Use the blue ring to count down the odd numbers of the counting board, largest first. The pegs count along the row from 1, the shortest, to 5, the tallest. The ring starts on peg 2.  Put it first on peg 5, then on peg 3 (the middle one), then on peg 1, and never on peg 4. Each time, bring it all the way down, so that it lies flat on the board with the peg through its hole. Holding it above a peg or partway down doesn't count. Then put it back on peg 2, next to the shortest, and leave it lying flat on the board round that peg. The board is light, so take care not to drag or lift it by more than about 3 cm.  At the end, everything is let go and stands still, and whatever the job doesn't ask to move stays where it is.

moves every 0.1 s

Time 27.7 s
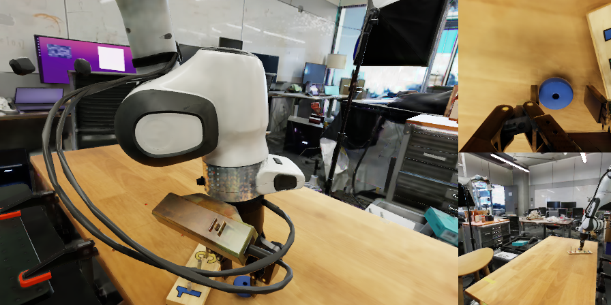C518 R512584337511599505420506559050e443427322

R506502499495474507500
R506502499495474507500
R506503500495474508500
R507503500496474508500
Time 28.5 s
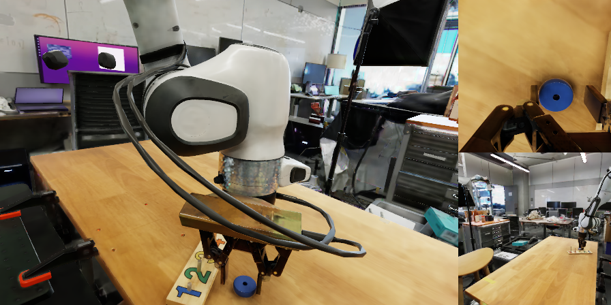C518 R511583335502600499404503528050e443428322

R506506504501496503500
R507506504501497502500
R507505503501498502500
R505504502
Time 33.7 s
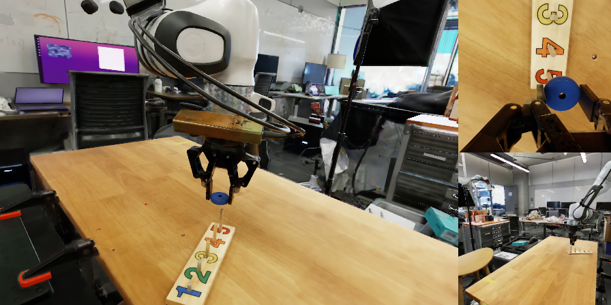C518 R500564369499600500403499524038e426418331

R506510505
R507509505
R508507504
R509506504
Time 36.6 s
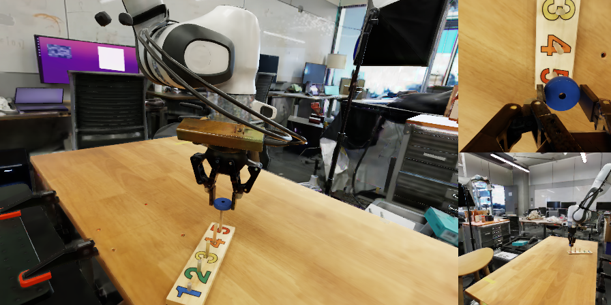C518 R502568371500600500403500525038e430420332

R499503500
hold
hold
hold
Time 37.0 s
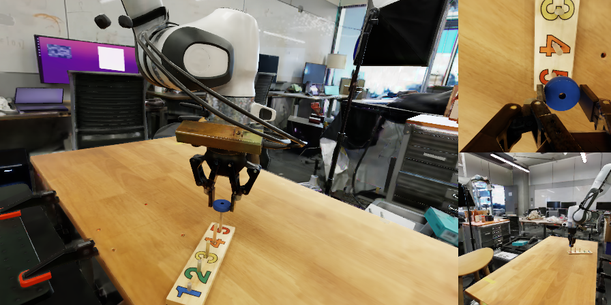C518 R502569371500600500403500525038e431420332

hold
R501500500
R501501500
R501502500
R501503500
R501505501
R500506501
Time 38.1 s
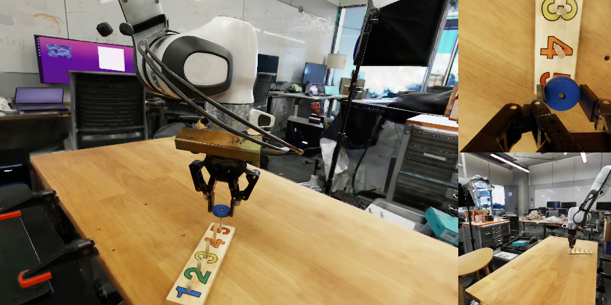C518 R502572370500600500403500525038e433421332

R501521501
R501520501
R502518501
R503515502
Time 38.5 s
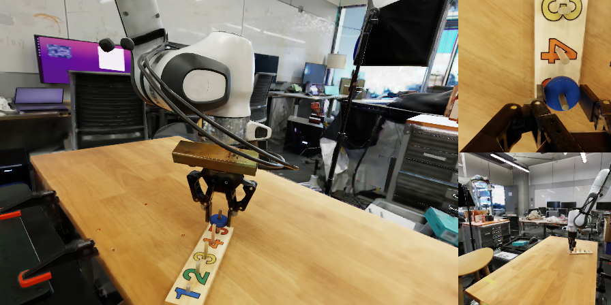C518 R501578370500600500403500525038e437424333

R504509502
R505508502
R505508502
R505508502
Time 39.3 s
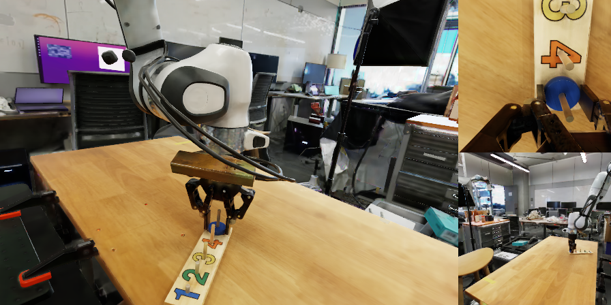C518 R500582370500600500403500525038e440426334

R506502502
R506501502
R505501502
R505501502
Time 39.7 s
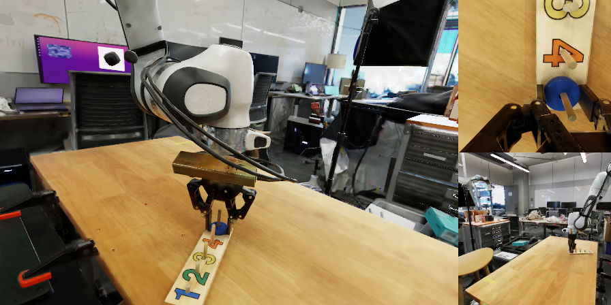C518 R501582370500600500403500525038e440427334

R503501501
hold
hold
hold
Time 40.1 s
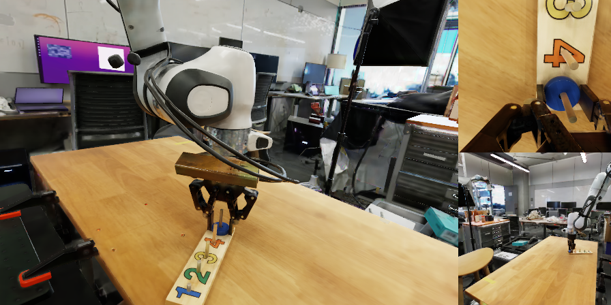C518 R502582371500600500403500525038e441427334

hold
hold
R499499499499500501514
R499499500
R499499500499500501506
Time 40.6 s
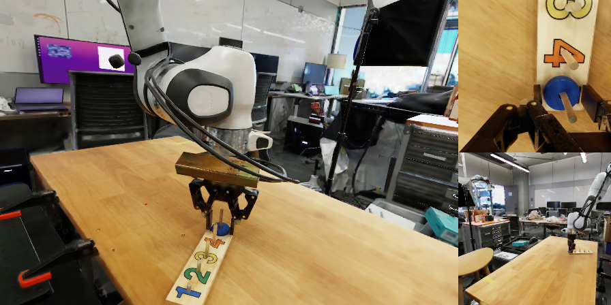C518 R502582371500600500403500525044e441427334

hold
R499500499499500500493
hold
hold
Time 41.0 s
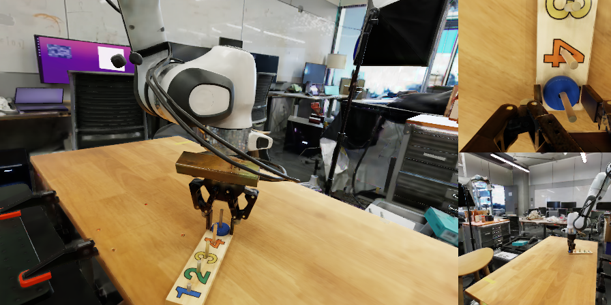C518 R502582371500600499403500525044e441427334

hold
hold
hold
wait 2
R499498500500500500476
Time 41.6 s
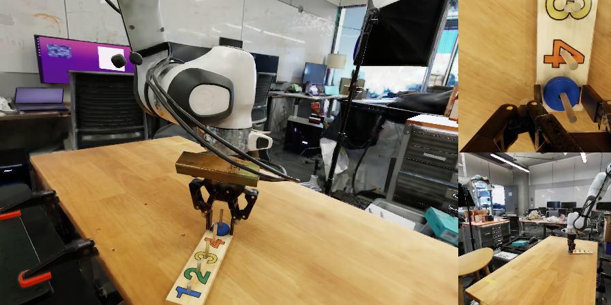C518 R502582371500600499403500525043e441427334

R499497500500500500476
R499497500500500500479
R498497500500500500482
R498496500500500500482
R498496500500500500482
R498496500
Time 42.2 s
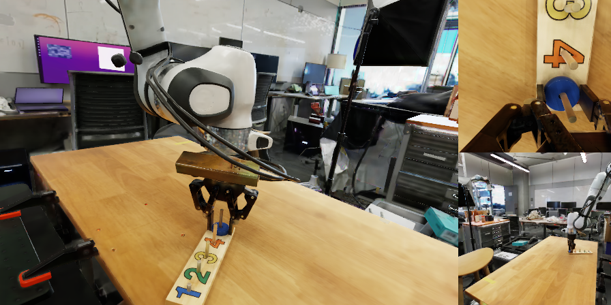C518 R502582370500600499403500525038e441427334

R498496500
R498497500
R497498500
R497495500
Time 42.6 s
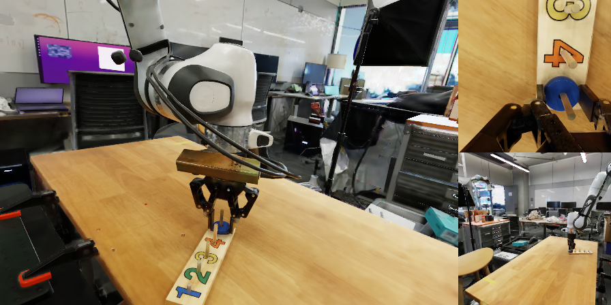C518 R502581370500600498403500525038e440426334

R496493500
R496487500
R497482500
R497479499
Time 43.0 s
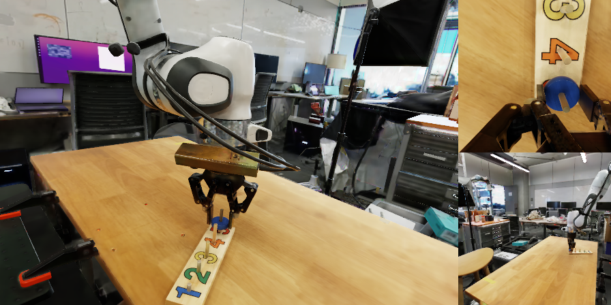C518 R501578371500600498403501525038e437425334

R498478498
R498477497
R498478497
R498478497
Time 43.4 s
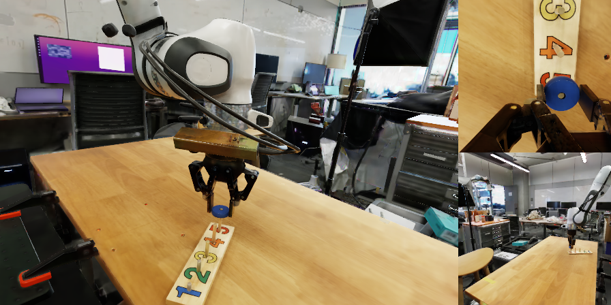C518 R501571371500600497404501527038e432421333

R499478497502498501490
R499479497502498501490
R500479497502498501490
R499482494
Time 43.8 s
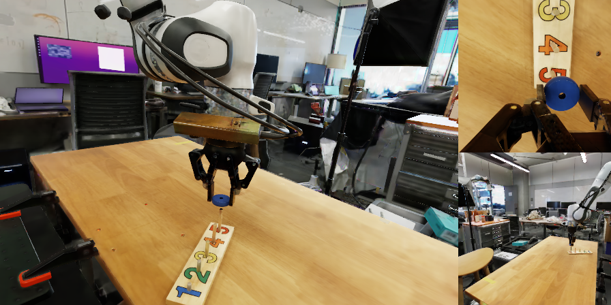C518 R501565371500600498404501527038e427418332

R498484491
R496489482
R494493474
R492501464
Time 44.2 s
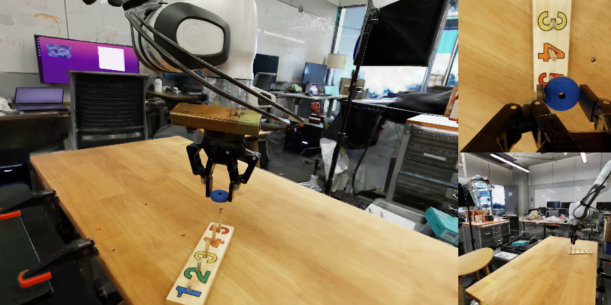C518 R500562366499600498404500527038e423416331

R491506459
R494506468
R497511473502498499490
R500514479503498498490
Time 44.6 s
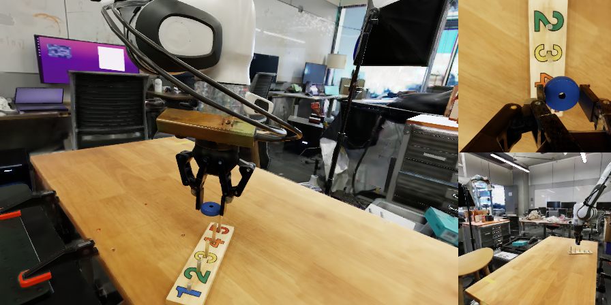C518 R496564357497600497404498527038e422415329

R501516481503498497490
R502516482503498497490
R504515485502498497490
R506515489502497498490
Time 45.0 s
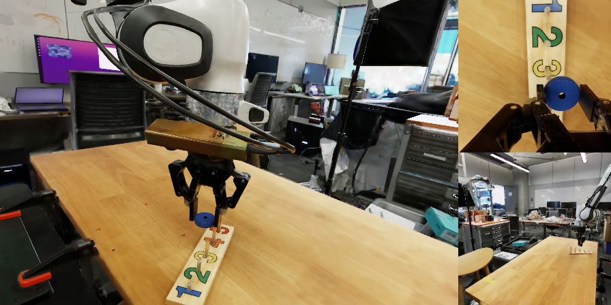C518 R494566352498600497404498527038e422415328

R508516493502497498490
R509516495502497498490
R509517495502497498490
R509515495502497498490
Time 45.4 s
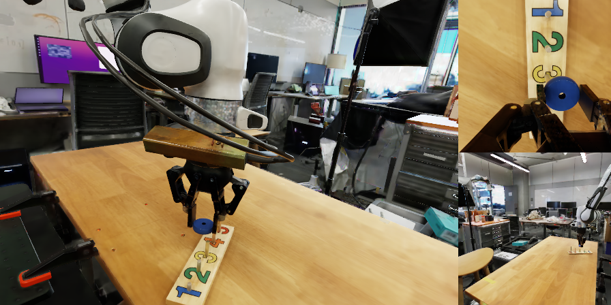C518 R494569351497600497404498527038e424416327

R509515496502498497490
R509515497502498497490
R509513498502498497490
R509511499502499498490
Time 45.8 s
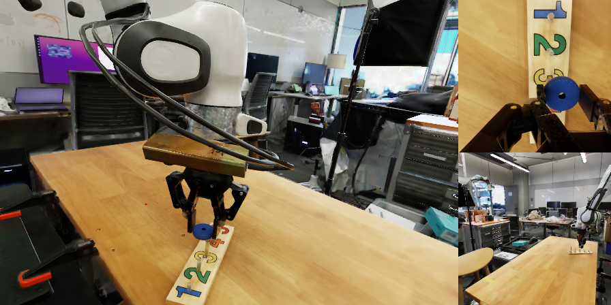C518 R494571350498600497403498526038e426417327

R509509499502499498490
R509507499502499498490
R510507499502499497490
R510507499502499497490
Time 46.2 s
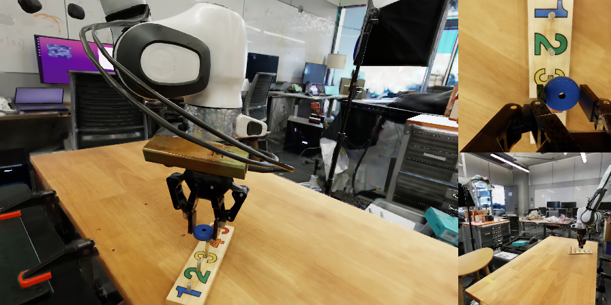C518 R495571351498600498403499526038e426417327

R508507499
R505505499
R503503499
R503500500
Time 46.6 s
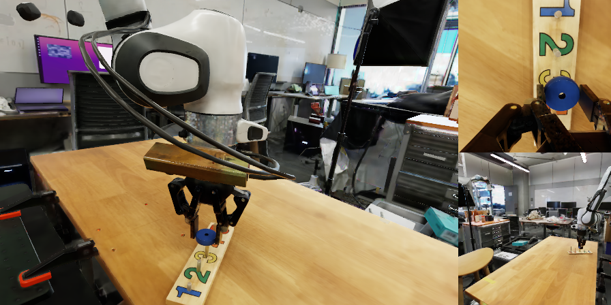C518 R496573350500600499403500526038e428418327

R503499500
R502498500
hold
hold
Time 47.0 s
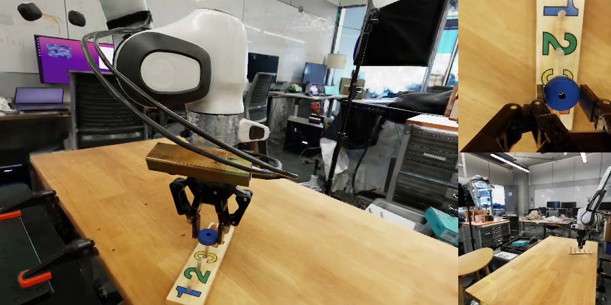C518 R496573350500600499403500525038e428418327

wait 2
R499502501
R499504503
R499504503
R499504503
R500503503
R500502503
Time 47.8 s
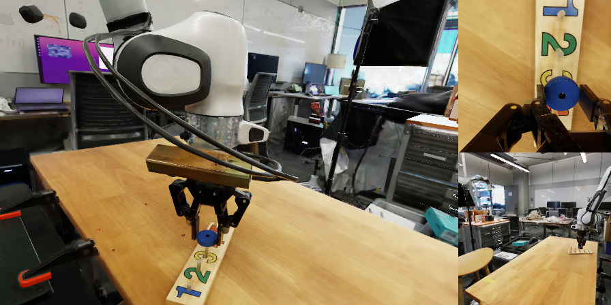C518 R496574350500600499403500524038e429419327

R501501503
R501501502
R501501502
R500501502
R500501502
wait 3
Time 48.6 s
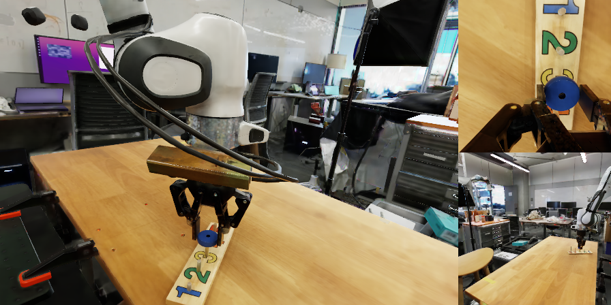C518 R496574351500600499403500525038e430419327

hold
hold
hold
hold
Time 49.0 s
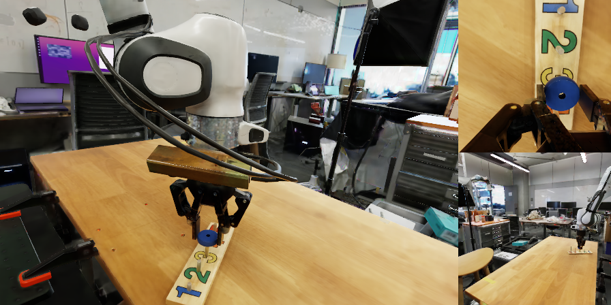C518 R496574351500600499403500525038e430419327

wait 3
R500501501
R500501500
R500502500
R500503500
R500503500
R500505501
R500506501
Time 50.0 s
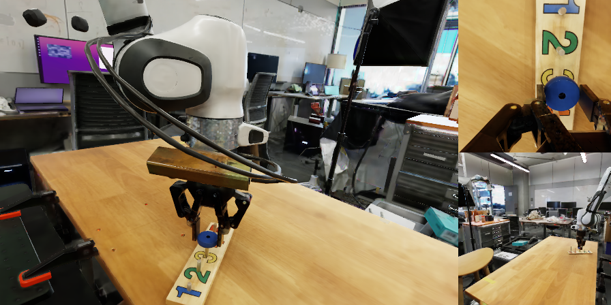C518 R496575351500600499403500525038e430419327

R500510500
R500513500
R500513500
R500513501
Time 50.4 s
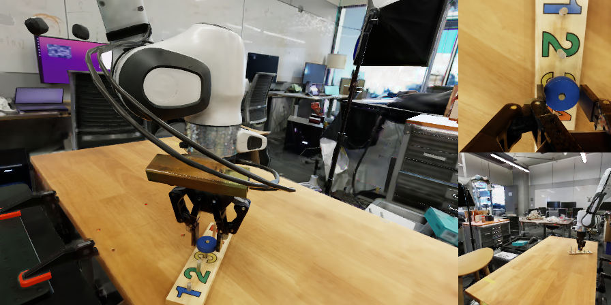C518 R496578351500600499403500525038e433421327

R501512501
R501511501
R501509501
R501508501
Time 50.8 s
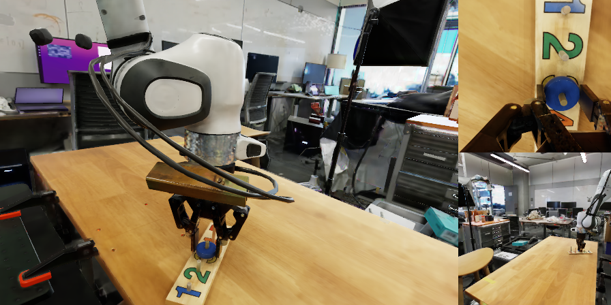C518 R496581351500600499403500525038e435422328

R501507500
R501505500
R500504500
R500502501
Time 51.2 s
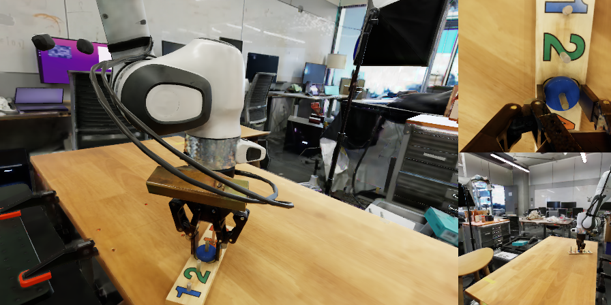C518 R496582351500600499403500525038e436423328

hold
hold
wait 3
R500501499500500501514
hold
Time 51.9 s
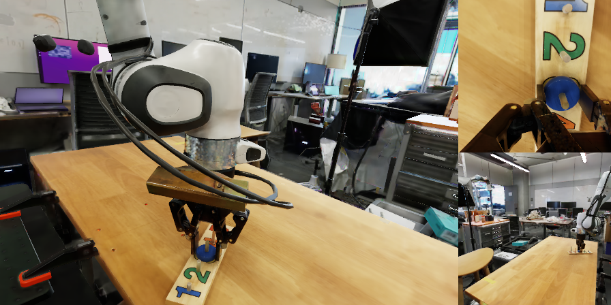C518 R496582351500600499403500525041e437423328

R500501499500500500506
hold
R500500499500500500494
hold
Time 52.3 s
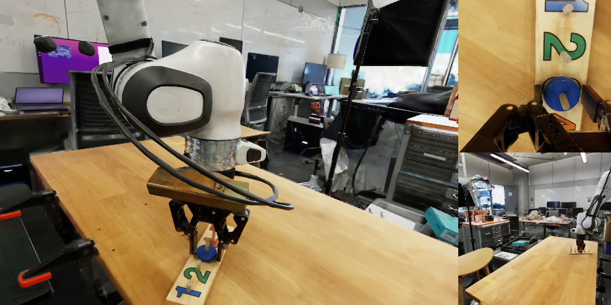C518 R496582351500600499403500525044e437423328

hold
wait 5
R500498499500500500476
R499497499500500500476
R499497499500500500478
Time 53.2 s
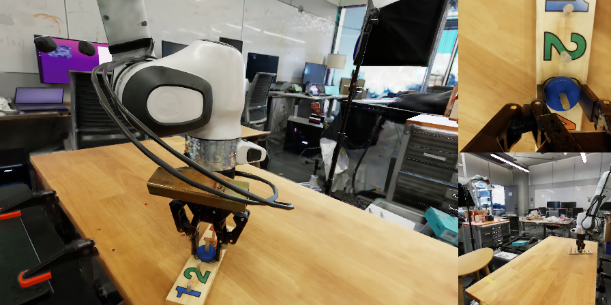C518 R496582351500600499403500525038e437423328

R499497499500500500482
R499497499500500500482
R499496499500500500482
R499496499
R499496499
R498496499
R497497499
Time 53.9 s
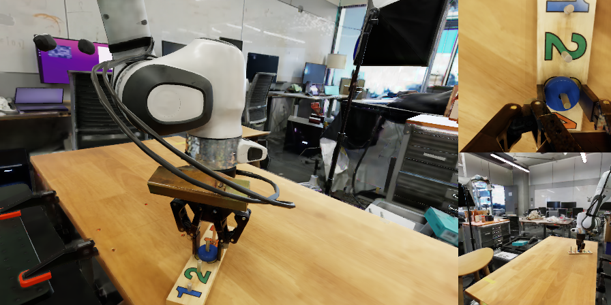C518 R497582351500600499403501525038e436423328

R496494500
R495492500
R494486500
R493482499
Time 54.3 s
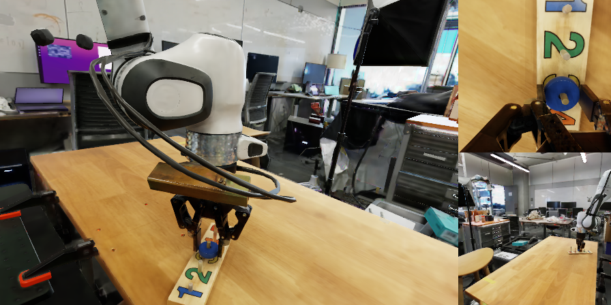C518 R497580351501600499403501525038e435422327

R493478499
R493476499
R493476499
R493476499
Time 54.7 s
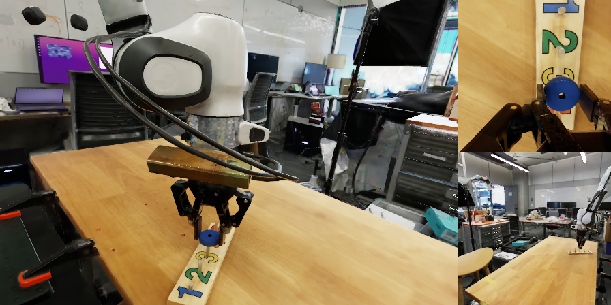C518 R497573351501600499403501526038e429419327

R492480496
R492483493
R490488485
R489492478500498502490
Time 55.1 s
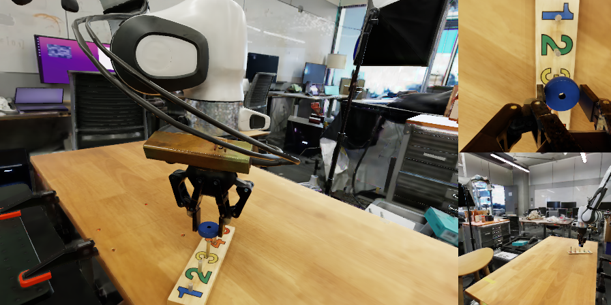C518 R496568348501600499403502526038e424416326

R487498469500498502490
R486503464
R488504472
R490508475
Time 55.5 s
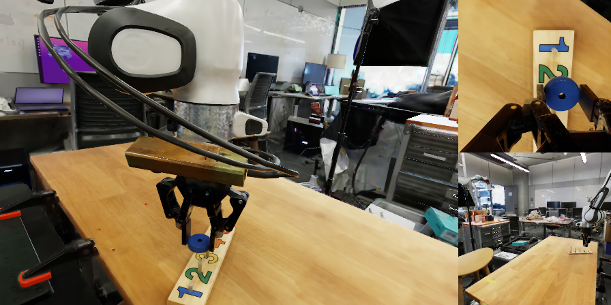C518 R493569339499600498403500525038e422415324

R493511480
R495512482
R497513483
R498513487
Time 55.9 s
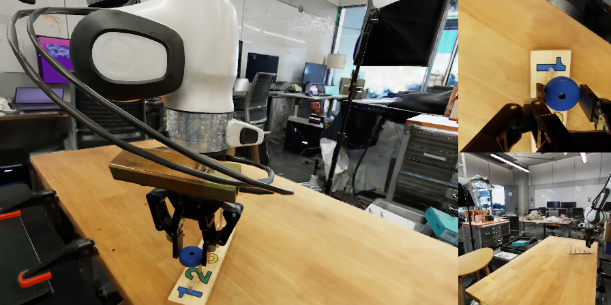C518 R491570333499600498403499525038e422415323

R500514491
R501515494
R501516496
R502517496
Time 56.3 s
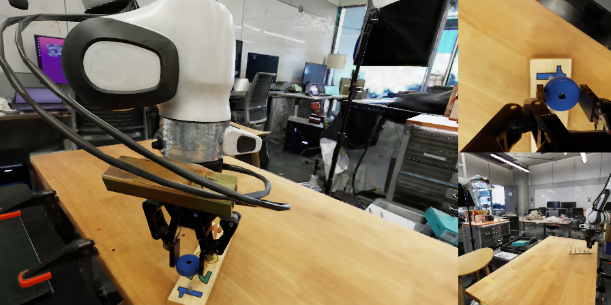C518 R491573331499600498403499525038e424416322

R502517497
R502516498
R503513499
R503511500
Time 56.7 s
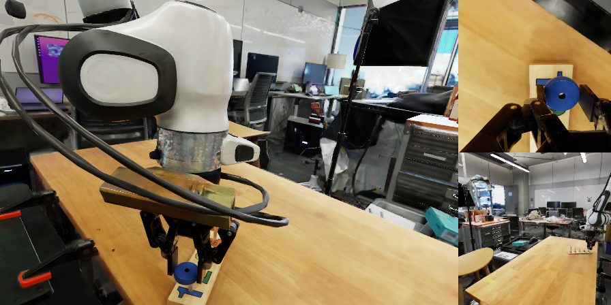C518 R490575330499600498403499525038e426417321

R504508501
R504507501
R504506501
R504506501
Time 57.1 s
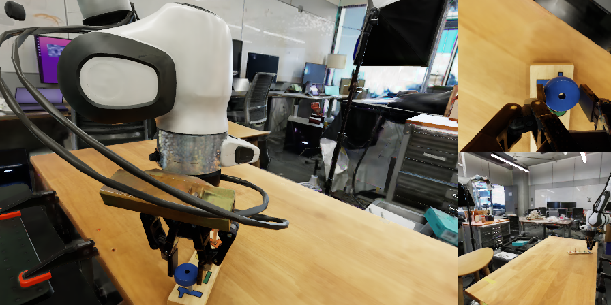C518 R490576330499600498403499524038e426417321

R503506501
R503505502
R502503502
R503501502
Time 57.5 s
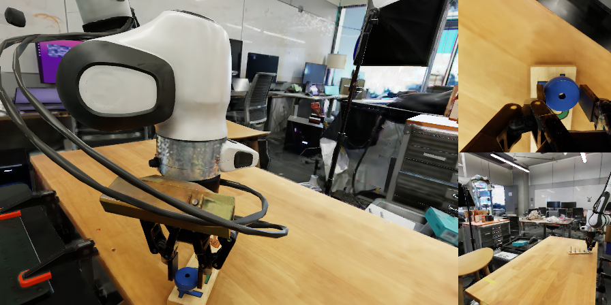C518 R491577330500600499403500524038e428418321

R503499501
R502499501
hold
hold
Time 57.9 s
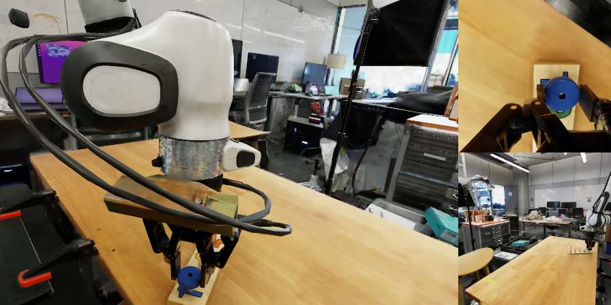C518 R491577331500600499403500524038e429418321

hold
hold
R500502499
R502504499
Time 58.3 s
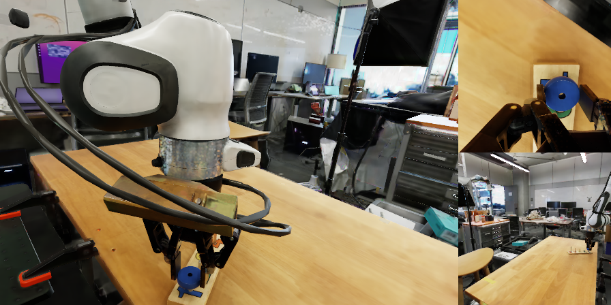C518 R491577331500600499403500524038e429418321

R502504499
R502503500
R502502500
hold
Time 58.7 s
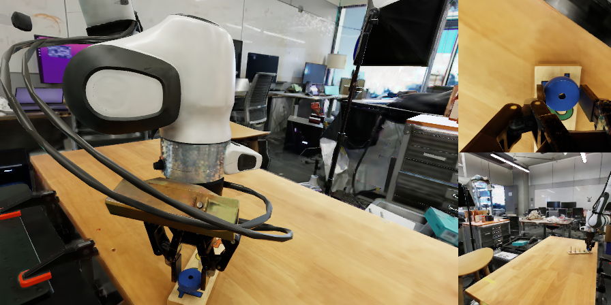C518 R492578330499600499403500524038e430419321

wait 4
R500501500
R501502501
R501503501
R501503501
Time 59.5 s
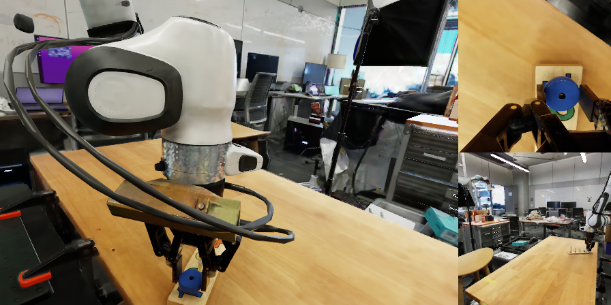C518 R492579331499600499403500524038e430419321

R501504500
R500504500
R500506500
R500508500
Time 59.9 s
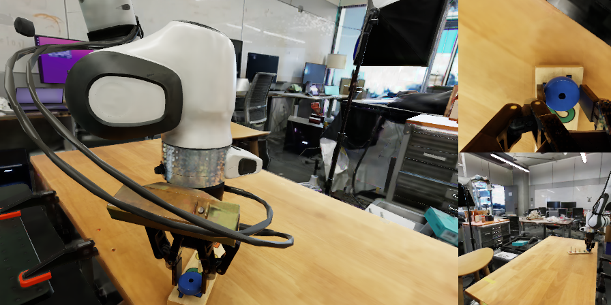C518 R492580330499600498403500524038e432420321

R500507501
R500506501
R501505501
R501503500
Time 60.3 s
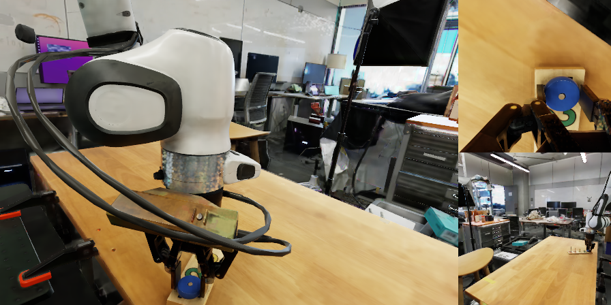C518 R492582330499600499403500524038e433421321

hold
hold
hold
hold
R500500500501500500514
